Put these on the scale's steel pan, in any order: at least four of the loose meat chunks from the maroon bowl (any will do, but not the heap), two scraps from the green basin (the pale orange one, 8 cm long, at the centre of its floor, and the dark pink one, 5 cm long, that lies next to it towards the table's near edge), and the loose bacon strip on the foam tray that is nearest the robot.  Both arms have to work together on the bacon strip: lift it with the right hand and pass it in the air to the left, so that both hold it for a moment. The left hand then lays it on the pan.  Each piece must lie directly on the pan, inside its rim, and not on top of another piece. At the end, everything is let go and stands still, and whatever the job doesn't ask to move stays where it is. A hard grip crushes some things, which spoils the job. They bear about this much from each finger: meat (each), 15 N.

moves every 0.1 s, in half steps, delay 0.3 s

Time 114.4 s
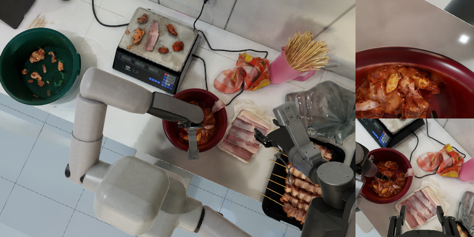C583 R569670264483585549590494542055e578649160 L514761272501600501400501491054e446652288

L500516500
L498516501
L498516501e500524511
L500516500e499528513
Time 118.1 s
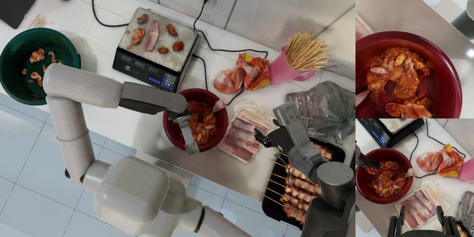C583 R569670264483585549590494542055e578649160 L507736277510599500407510464047e423646288

L487482565498460501500e495480483
L489494573500460504500
L492500567495462504500
L492504567493462505500
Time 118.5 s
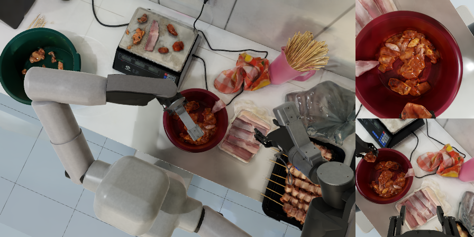C583 R569670264483585549590494542055e578649160 L503728288512599502421511440047e416643285

L492504565493460505500e522496499
L492504565495460502500e523496498
L492502571497460503500
L492502571495460504500
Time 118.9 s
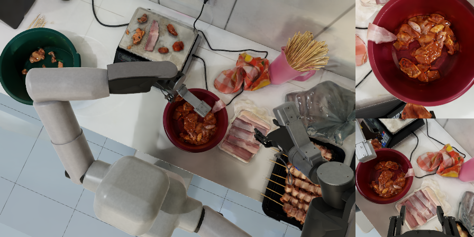C583 R569670264483585549590494542055e578649160 L501728302508600502440507420047e418642285

L492506567493462503500
L492506567492462501500
L492506567492460501500
L492504567494460501500
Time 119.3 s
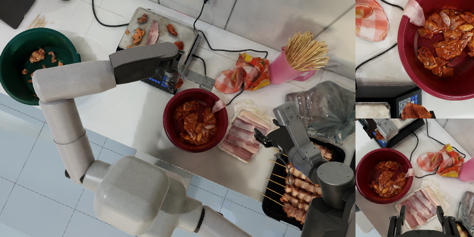C583 R569670264483585549590494542055e578649160 L500728317505600500468502405047e423643286

L492506567494462501500e534514507
L493508564494462501500e536516508
L491510563494464501500
L495508537496478500500
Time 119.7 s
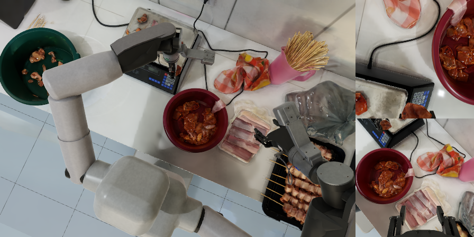C583 R569670264483585549590494542055e578649160 L498729330505600496495497400047e428647289

L497522523498486501500
L502530514497490499500
L499534513497492499500
L500526511497492499500
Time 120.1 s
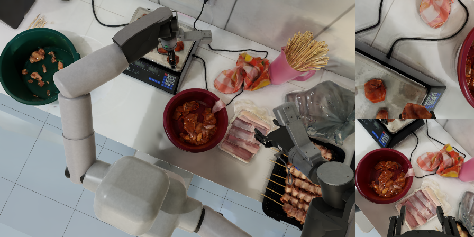C583 R569670264483585549590494542055e578649160 L497730339505600495512495401047e432650290

L501516506
L502514504
L504514498
L503516497
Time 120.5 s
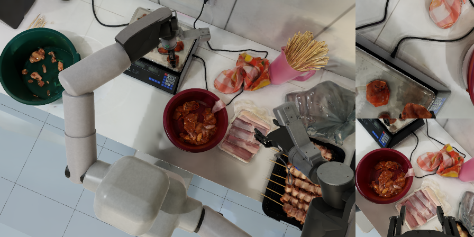C583 R569670264483585549590494542055e578649160 L496736341506600494518493402047e433654292

L501516497
L501518497
L501516497
L502510495500500500514
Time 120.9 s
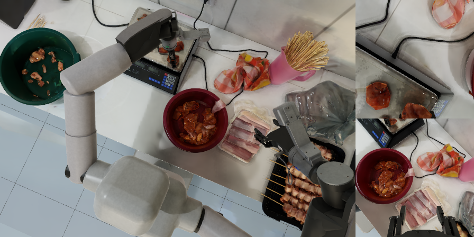C583 R569670264483585549590494542055e578649160 L497738342506600495518494402047e433655293

L502504495500500500512
L502500495497502499508
hold
hold
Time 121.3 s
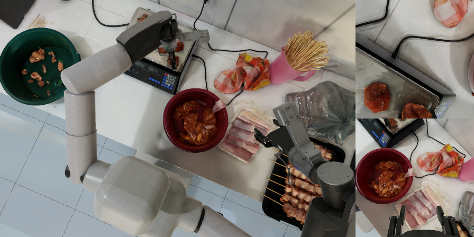C583 R569670264483585549590494542055e578649160 L497741342506600495518494402057e433656293

hold
hold
hold
hold
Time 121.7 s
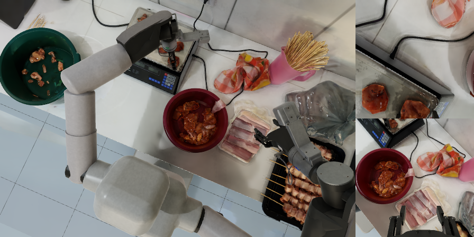C583 R569670264483585549590494542055e578649160 L497740341506600494518493402057e433656293

hold
L500484500
L498468501
L487438501504500494500
L473418499504500489500
L461412496504498485500
L453416492503500483500
L461436491502500486500
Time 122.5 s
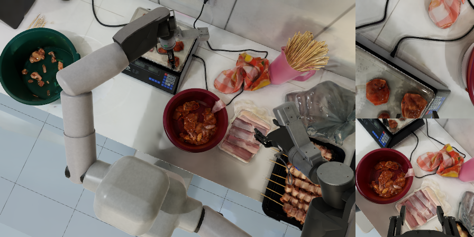C583 R569670264483585549590494542055e578649160 L494731341509599494518493402057e428652291

L472452495503500488500
L487478495502500495500
L497490497
hold
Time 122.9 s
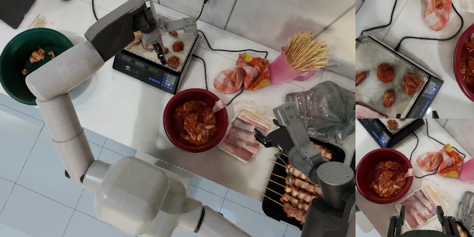C583 R569670264483585549590494542055e578649160 L487719340518598496517493402057e417646288

hold
hold
hold
hold
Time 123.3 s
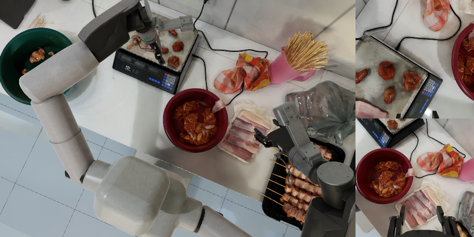C583 R569670264483585549590494542055e578649160 L486717340519598497517493402057e414645287

hold
hold
hold
hold
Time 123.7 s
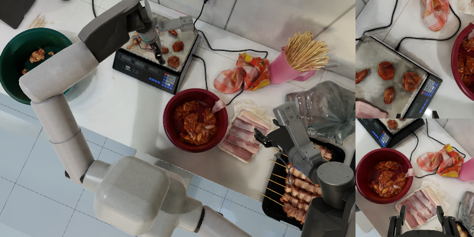C583 R569670264483585549590494542055e578649160 L486717339519598497517493402057e414645287

hold
hold
hold
hold
